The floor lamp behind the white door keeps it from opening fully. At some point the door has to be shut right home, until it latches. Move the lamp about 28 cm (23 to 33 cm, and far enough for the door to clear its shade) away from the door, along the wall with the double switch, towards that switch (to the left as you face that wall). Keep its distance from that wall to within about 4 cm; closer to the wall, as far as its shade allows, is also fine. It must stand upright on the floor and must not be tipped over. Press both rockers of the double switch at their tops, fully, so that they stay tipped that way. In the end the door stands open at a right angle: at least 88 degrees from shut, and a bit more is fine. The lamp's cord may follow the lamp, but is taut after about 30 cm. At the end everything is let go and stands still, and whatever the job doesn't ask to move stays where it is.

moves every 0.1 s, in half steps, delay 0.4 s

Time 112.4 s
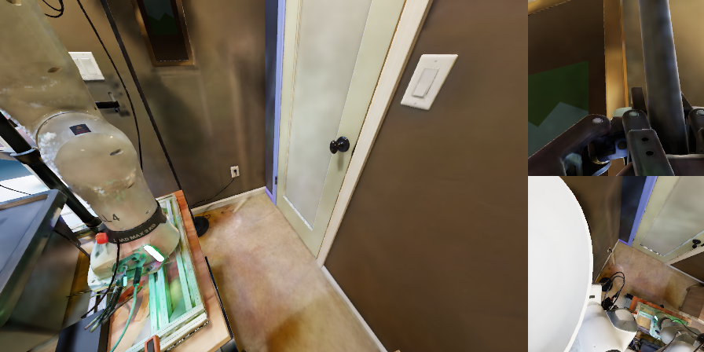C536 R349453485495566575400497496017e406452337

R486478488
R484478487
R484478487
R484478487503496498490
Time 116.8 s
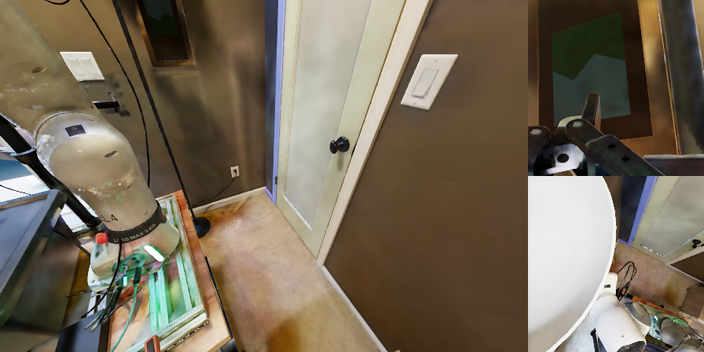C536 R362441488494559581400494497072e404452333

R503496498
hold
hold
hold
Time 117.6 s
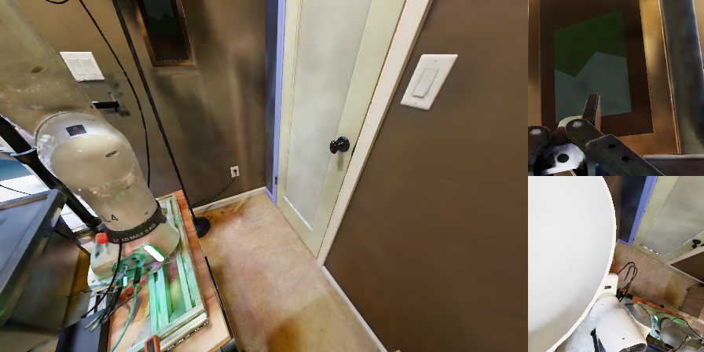C536 R363440488495558581400494498072e404452332

R495534494
R490548490497502500500
R486568486499502498495
R485580484502502499495
R484590482503504500493
R487594480503504498500
R488596479503504498500
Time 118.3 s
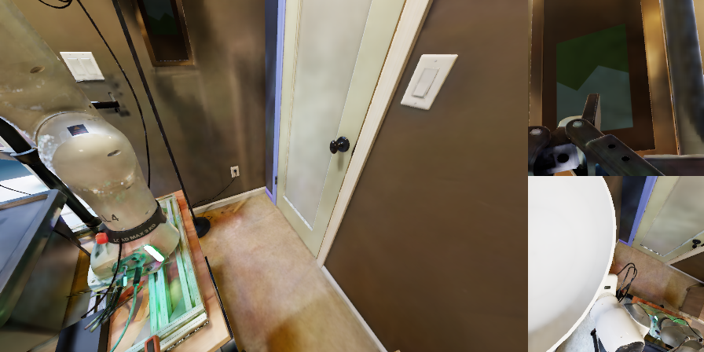C536 R362445487496561579400496498072e403452331

R488596479503506500500
R489586480504506502500
R491576482504506502500
R493554488505506503495
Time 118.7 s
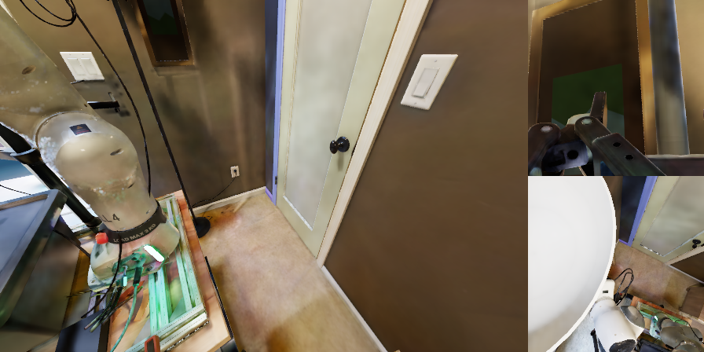C536 R360458484498563578400499498064e399452326

R493538491505504503495
R492520496505504506500
R492508499505502506500
R491502502506502508500
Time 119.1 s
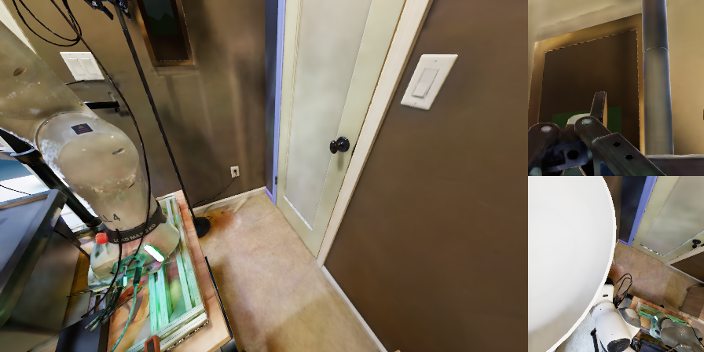C536 R359471481501564577400502499063e396453321

R490500503506500508500
R490500503506500508500
R490500503503500508500
R492502503502502506500
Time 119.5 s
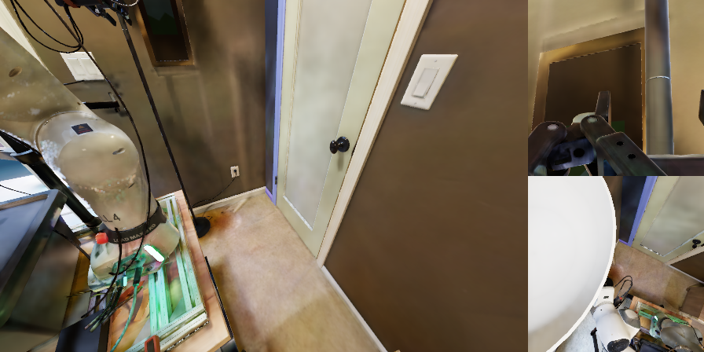C536 R359475480502564577400503501059e395454319

R494500502
R496500501
R496502501
hold
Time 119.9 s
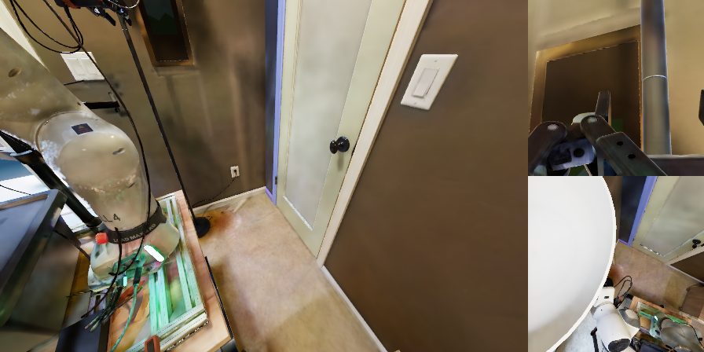C536 R358475480501563578400501501059e395454319

hold
hold
R502498503
R504498502
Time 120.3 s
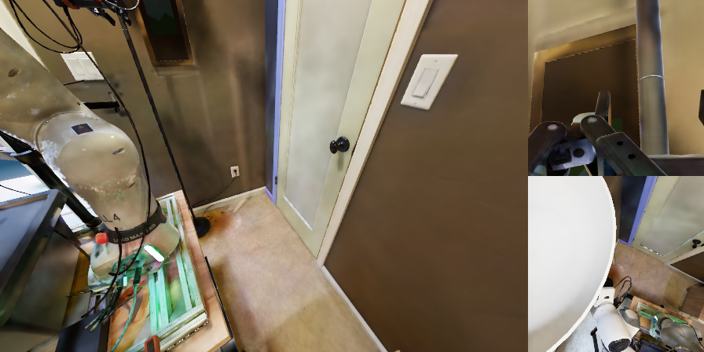C536 R358475480501562578400499501059e395454319

R504498502
hold
hold
hold
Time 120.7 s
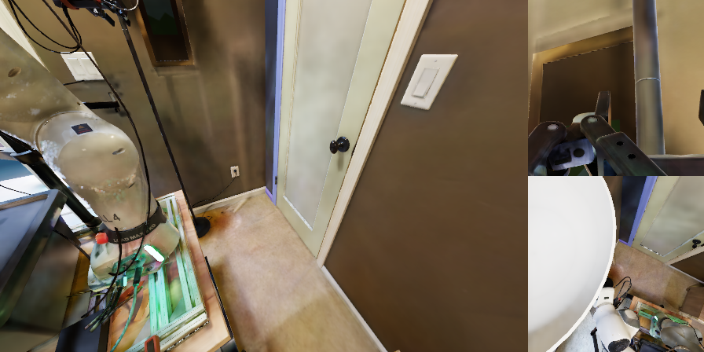C536 R357475480501562578400499501059e394454319

hold
R499498508500498500492
R499498518500498500492
R500498526500498500485
R498498532500498500492
R497496528500498500460
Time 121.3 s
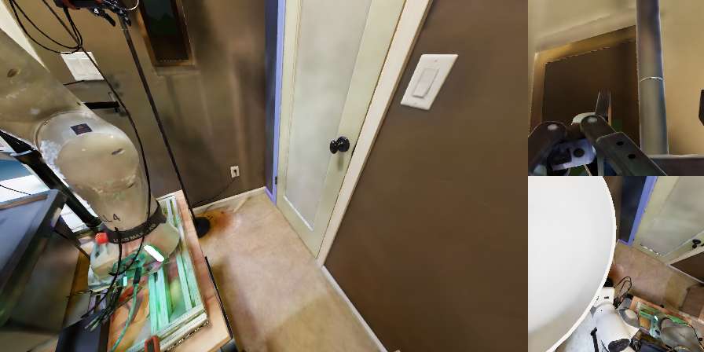C536 R358475480501562578400500502058e394454319

R496496524501498502460
R495496517501498502460
R496496511501498502470
R496496508500498500479
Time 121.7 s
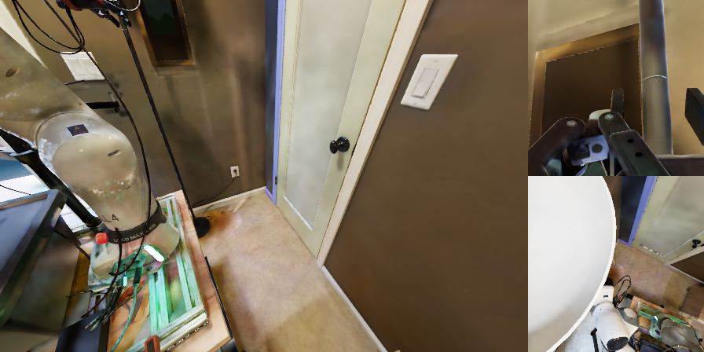C536 R358475483502562578400500502040e394454321

R496496508500498500482
R496496508500498500482
R495496507500498500482
R497496505
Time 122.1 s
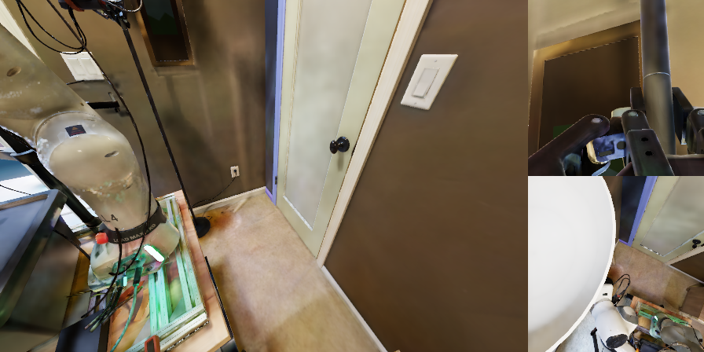C536 R358475484501562578400499502018e394454322

R497496502
R497496500
R498496497
R497496490
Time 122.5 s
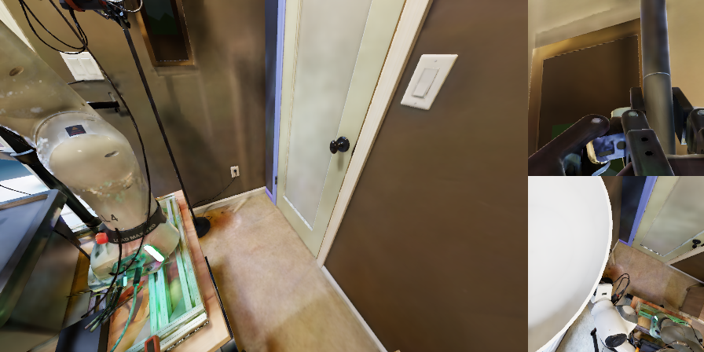C536 R358475485501562579400500502018e395453323

R493496482
R491494466503500500490
R490492452
R490490439506500498490
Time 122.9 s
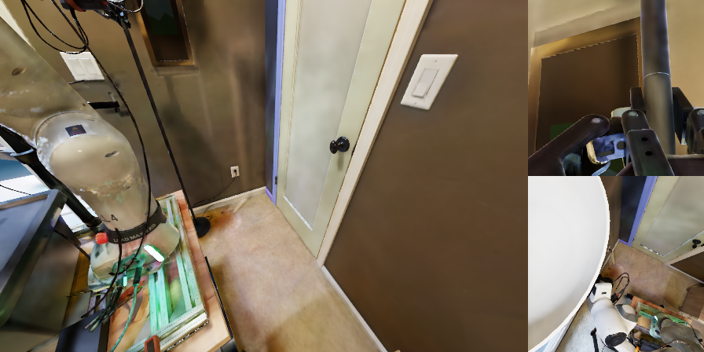C536 R358475485501562579400500501018e396453324

R487488429506500498490
R483488427509498498490
R484488428509496498490
R485490443509494498490
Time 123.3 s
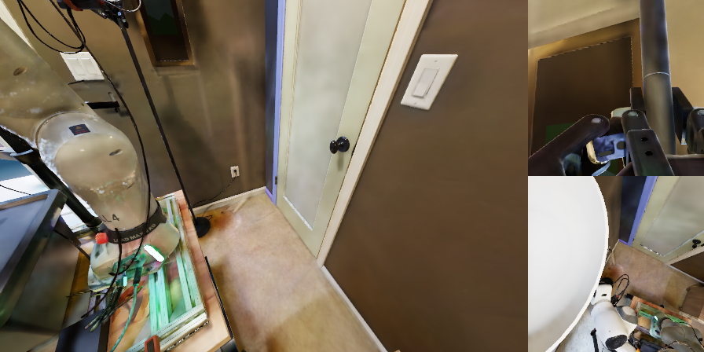C536 R356475483500562579400499500018e396453322

R490492459508490497490
R491492476506488498490
R492494486506484498490
R491494492504482499490
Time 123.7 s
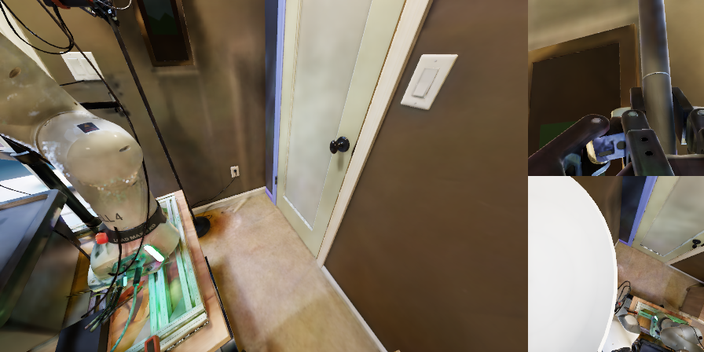C536 R353474475499561579400500499018e394454315

R486494496504480499490
R485494497504480499490
R482494499504480499490
R484494505503482500490
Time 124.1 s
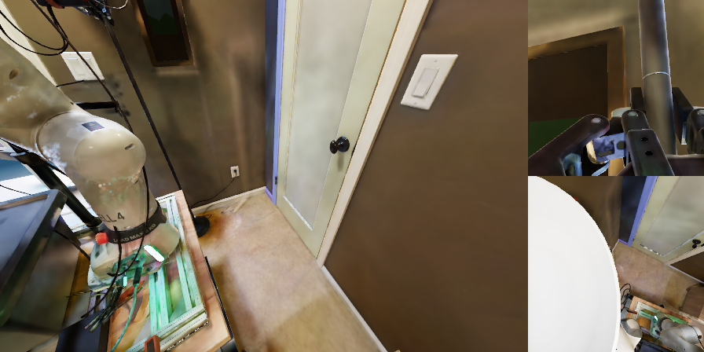C536 R350474472496560580400501494018e395454312

R487496513502484499490
R493498523500486500490
R497498535498486501490
R500500546498488501490
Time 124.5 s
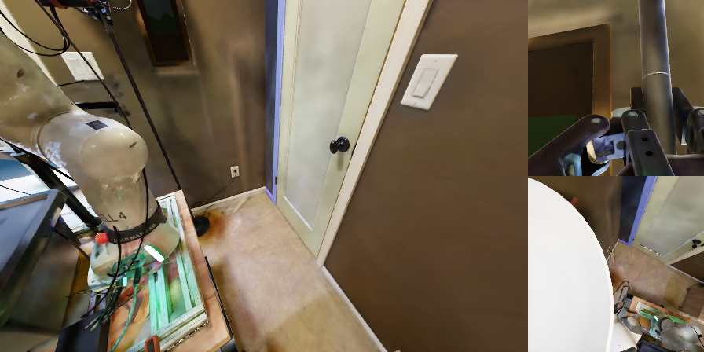C536 R348474473490559580401501487018e397453314

R505500552497492502490
R507502553497494502490
R505502552
R501502540497496500490
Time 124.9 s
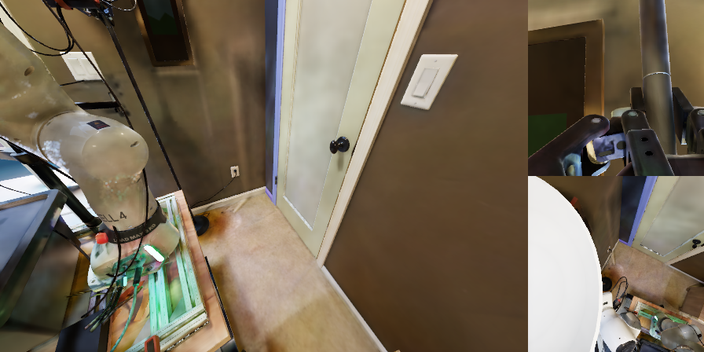C536 R348474477486560579402501482018e399453318

R498500530
R494500515
R492498503
R489498499
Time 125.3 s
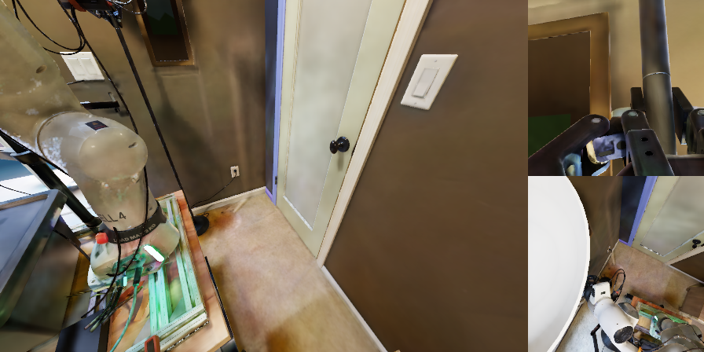C536 R350475484484561578402499480018e403452325

R489498499
R489498499
R489498499
R489498499
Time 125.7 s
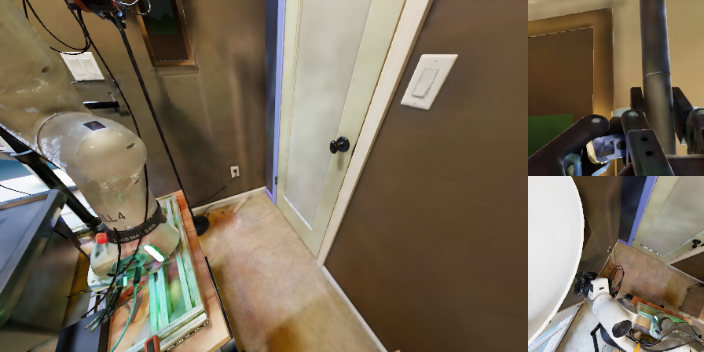C536 R351475487483561577402500479018e404452329

R489498499
R489498499
R489498499
R489498499
R489498499
R489498499
R492498499
R493498501
R498498504
R504498505
R505498506
R506498508
R506498508498498501537
R506498508498498501537
R506498508498498501536
R507502505497498500528
R504504499499498498520
R505506496498500497511
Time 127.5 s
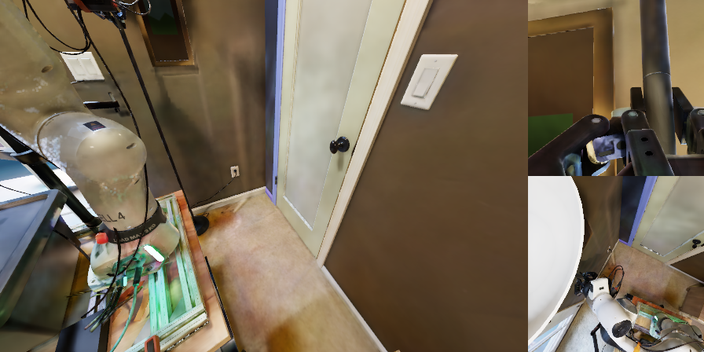C536 R351475487483561577402499479023e404452329

R505506493
R505504493
R505504493
R505502493
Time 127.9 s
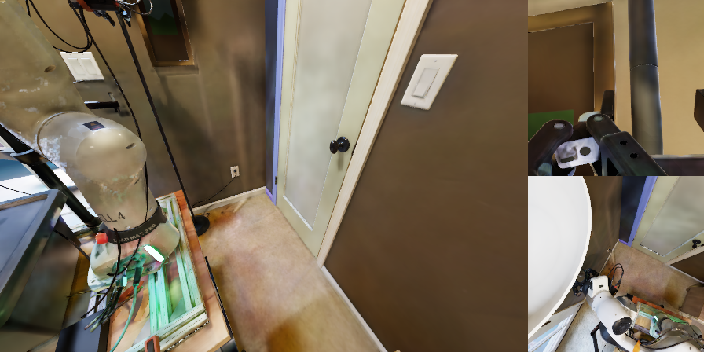C536 R351474489482561577402499479054e405452331

R503502495
R503500495
R502498496
hold
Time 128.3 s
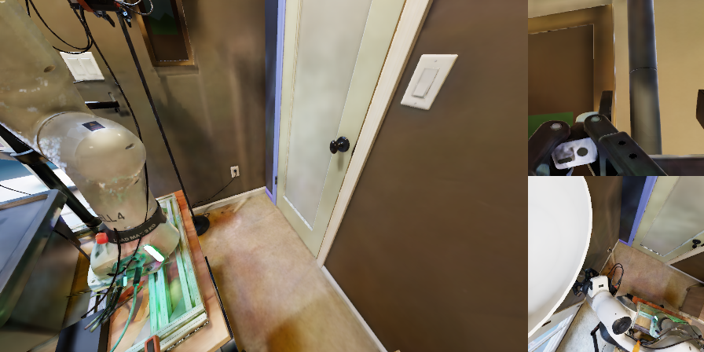C536 R352475489482562577402499478056e405452331

hold
hold
hold
hold
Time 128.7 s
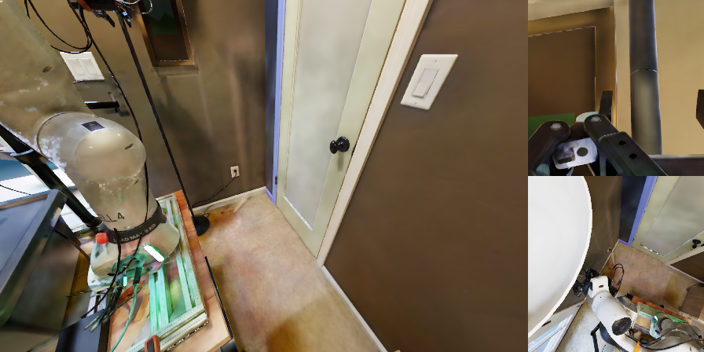C536 R352475488483562577402500479056e404452330

R502502486
R503502472
R504504438
R508504407
R489512396503498498500
R469522397506496498500
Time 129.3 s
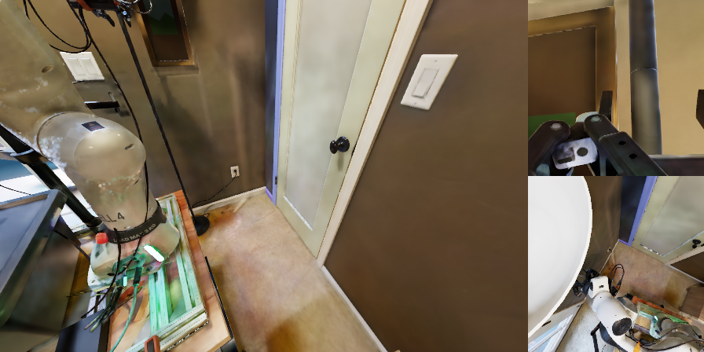C536 R352474488483562576402499479055e404452329

R429542424509492498494
R394558454510488500494
R363570481512486503491
R343576502512486506500
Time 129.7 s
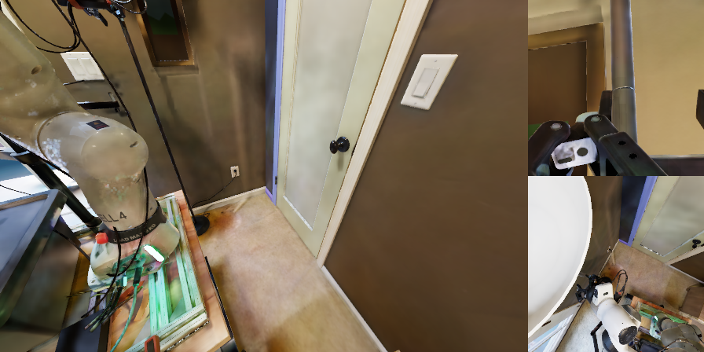C536 R350475478481563576403498478055e401452320

R335576514514486504492
R335570521513484507500
R377538521510486510500
R388518523510486513500
